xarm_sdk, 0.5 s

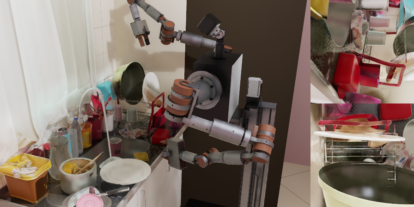R 498 -353 559, -35 5 -93, 1 100 5, 71. L 178 150 115, 84 -51 -19, 17 -10 98, 72. Camera -372 1655 953, 35 -87 -34, -93 -37 0
right.set_servo_cartesian([498.2, -352.6, 558.9, 177.2, -20.7, -179.6])
right.set_gripper_position(843)
left.set_servo_cartesian([178.5, 150.0, 114.5, 101.1, 0.1, 58.8])
left.set_gripper_position(850)

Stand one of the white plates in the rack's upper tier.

right.set_gripper_position(846)
left.set_servo_cartesian([149.0, 277.7, 79.0, 100.6, 0.4, 80.6])
left.set_gripper_position(500)
